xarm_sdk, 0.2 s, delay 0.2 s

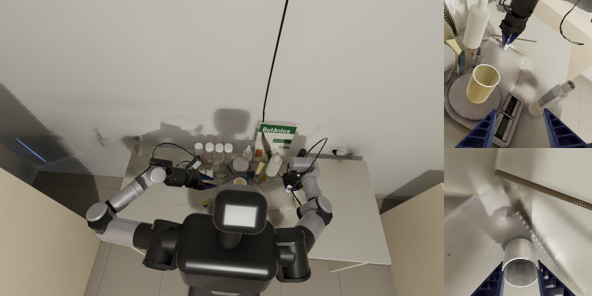R 427 -349 28, 0 0 -100, -43 -90 0, 33. L 319 80 293, 17 -90 -41, -81 -36 46, 51. Camera -161 16 1408, 52 3 -86, 8 -100 1
right.set_servo_cartesian([426.6, -348.9, 28.1, -179.9, -0.1, -25.8])
right.set_gripper_position(275)
left.set_servo_cartesian([319.0, 80.4, 292.5, 131.7, -51.8, -24.6])
left.set_gripper_position(420)

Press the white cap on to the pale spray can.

right.set_servo_cartesian([426.4, -347.1, 64.2, -178.3, 1.3, -25.8])
right.set_gripper_position(0)
left.set_servo_cartesian([340.1, 45.9, 323.8, 100.3, -58.5, 1.5])
left.set_gripper_position(456)
